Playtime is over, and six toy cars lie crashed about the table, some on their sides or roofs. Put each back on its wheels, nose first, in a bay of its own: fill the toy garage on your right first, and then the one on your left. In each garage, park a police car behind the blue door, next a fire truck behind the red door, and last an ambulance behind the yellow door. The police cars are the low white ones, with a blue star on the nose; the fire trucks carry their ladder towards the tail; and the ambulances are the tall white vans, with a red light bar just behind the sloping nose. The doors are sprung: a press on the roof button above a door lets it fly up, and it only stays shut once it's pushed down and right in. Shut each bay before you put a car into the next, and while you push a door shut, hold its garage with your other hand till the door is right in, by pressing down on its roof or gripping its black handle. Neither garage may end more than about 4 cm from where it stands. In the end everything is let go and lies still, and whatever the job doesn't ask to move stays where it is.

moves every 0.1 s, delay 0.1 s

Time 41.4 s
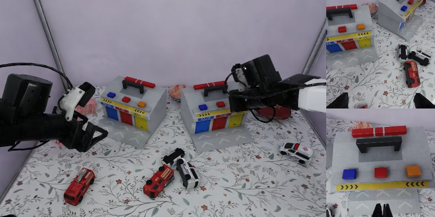C540 R557618399485568571598500521000 L451607350548565560579497439080

R502504499 L442574450479484515500
R502500500 L443574448478484515500
R501498501 L446572450479485514500
R500498501 L448571451479485514500
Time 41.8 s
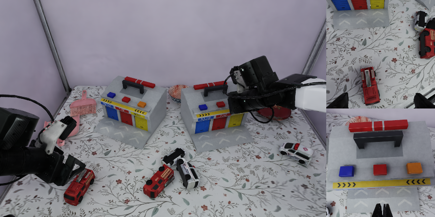C540 R558619398485570570598499521000 L436625337531578554588498452080

R500498501 L462556461484489510500
R500498501 L475540470489493506500
R501498501 L486524482493496503500
R501498501 L492517489495497502500
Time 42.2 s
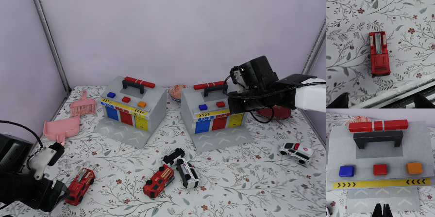C540 R558619398485570570598499521000 L427636328521585548592500460080

R500498501 L494514493496498502500
L496513494496499501500
L496513494496499501500
L496513494496499501500
